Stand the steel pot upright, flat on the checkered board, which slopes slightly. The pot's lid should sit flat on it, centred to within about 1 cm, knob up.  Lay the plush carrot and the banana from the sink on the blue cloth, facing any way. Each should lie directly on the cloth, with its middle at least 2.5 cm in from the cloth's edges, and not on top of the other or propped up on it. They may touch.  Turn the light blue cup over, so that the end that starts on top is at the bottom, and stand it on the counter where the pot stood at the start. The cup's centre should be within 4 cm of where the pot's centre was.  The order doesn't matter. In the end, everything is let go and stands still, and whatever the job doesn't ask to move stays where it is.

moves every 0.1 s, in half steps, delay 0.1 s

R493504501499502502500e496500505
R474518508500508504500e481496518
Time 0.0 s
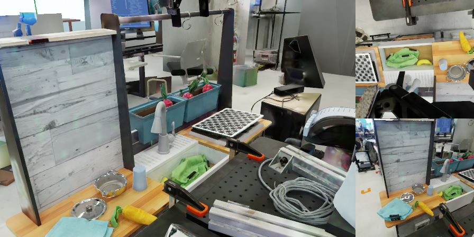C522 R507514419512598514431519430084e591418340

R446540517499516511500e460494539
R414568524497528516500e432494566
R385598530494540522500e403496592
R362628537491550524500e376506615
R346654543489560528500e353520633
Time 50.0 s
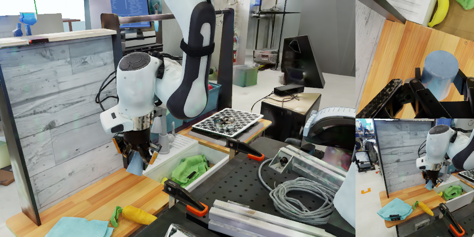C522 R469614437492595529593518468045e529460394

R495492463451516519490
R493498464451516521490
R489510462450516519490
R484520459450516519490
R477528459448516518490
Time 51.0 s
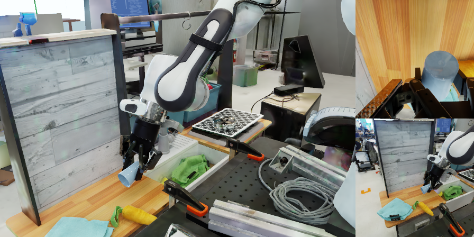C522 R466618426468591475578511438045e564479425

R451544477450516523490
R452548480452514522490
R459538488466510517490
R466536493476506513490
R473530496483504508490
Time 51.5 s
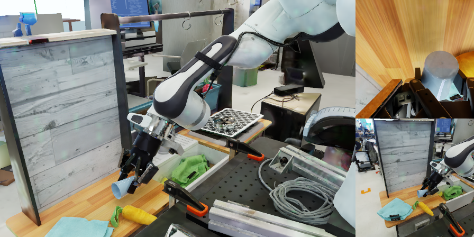C522 R461626423454578458570502429045e575500430

R479524497489500504490e491540496
R485516500492498503490e486524496
R488514501495496502490
R491514500
R494518499496496498490
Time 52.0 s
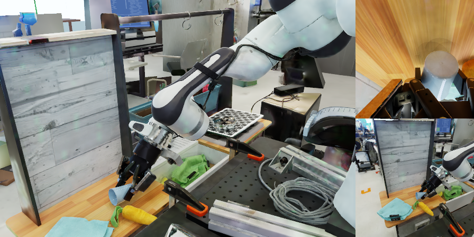C522 R458631422450574455568501427045e576508429

R496520498497496497490
R496522498497494497490e473504496
R498516499497494497490e475500497
R498510499499494497490
R499506502500494496490
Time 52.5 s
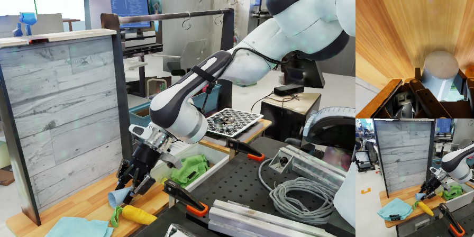C522 R458634422449573454568501426045e574510429

R502506501500494496490
R504506502500494496490
R504506502500494496490
R504504502500494496490
R504504502
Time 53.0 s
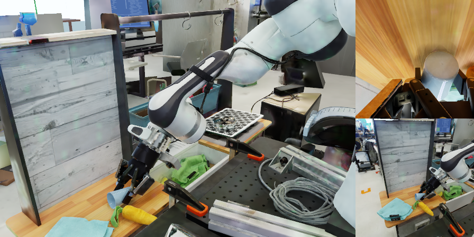C522 R457634422450573454568500427045e573510429

R504504502
R504504500
R504504500
R504504500
R504504500
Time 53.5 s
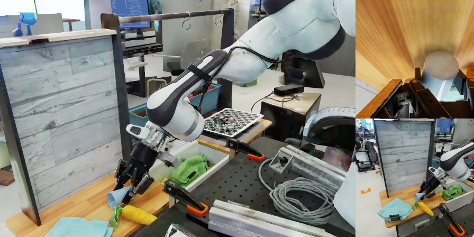C522 R457634422452574453570500428045e572510429

R506504501501500498535
R504504500501502498535
R506502501501502498535
R498494499499502502528
R488484501508502497520
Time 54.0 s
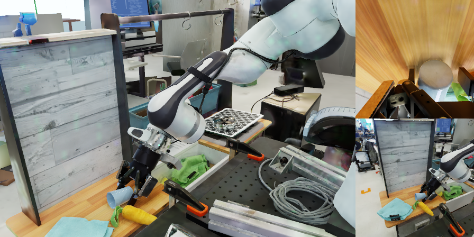C522 R459636422454575453570498429068e570508428

R488482501514502489512e452440495
R491482500524502476500e415408487
R498482495531500466500
R501478494538500460500
R507476494540500457500
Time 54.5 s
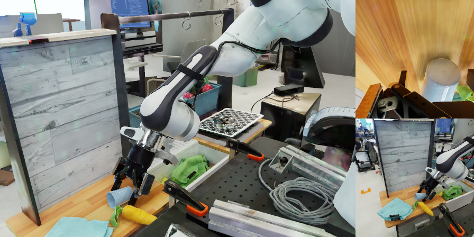C522 R457636424463586464570500429080e558499425

R513478495540502457500
R520482496540502457500
R524488496539504459500
R528494493538504460500
R529500489538502460500
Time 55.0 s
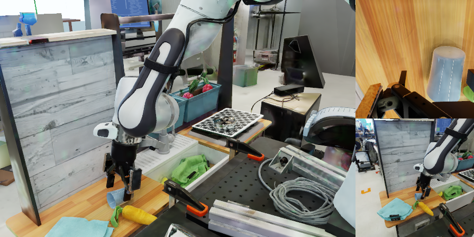C522 R455633426487598489570501429080e533482409

R535508487537502458500
R540512485536502455500
R539516492537502453500
R537522495537502453500
R536526499537502453500
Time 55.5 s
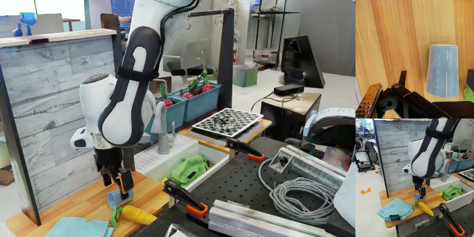C522 R456630424510599513570502429080e517477388

R534532503539502454500
R535540505539502454500
R533548509539502454500
R534554511539502454500
R533556515535502461500
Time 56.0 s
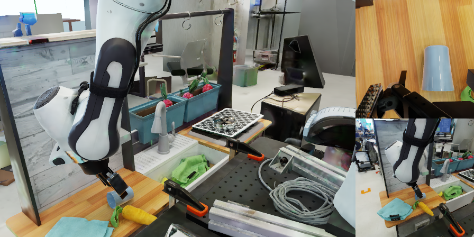C522 R457627423535587534570500429080e508482372

R532556517531500466500
R531554519522500475500
R533550520513502482500
R535546520508502488500
R537542519504502491500
